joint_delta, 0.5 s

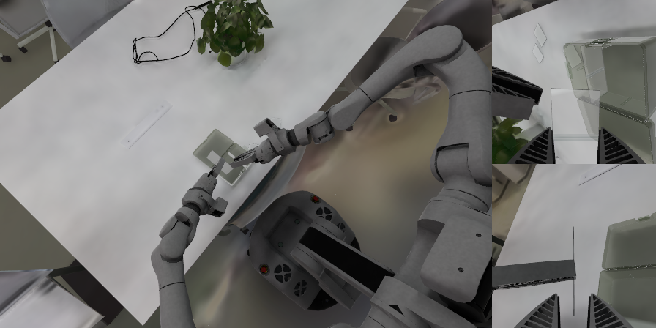R joints 59 -59 -144 -131 134 15 -13, 516 0 178, 51 61 -61, 17 -77 -62, 29. L joints -24 62 95 -93 52 -36 5, 564 45 157, 29 -76 -58, 19 64 -74, 45. Camera 308 199 1093, 18 -23 -96, -78 -63 0

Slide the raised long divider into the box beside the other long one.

R457551529538519522509501 L500501499499501496498495
